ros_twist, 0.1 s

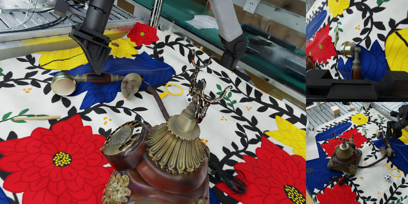R 456 -173 49, 47 22 -86, -37 -83 -42, 48. Camera 765 254 369, -65 -46 -60, -69 69 22

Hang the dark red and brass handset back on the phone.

twist: {linear: {x: 0.006, y: 0.002, z: -0.005}, angular: {x: 0.00, y: 0.00, z: 0.00}}
gripper: {position: 0.050}
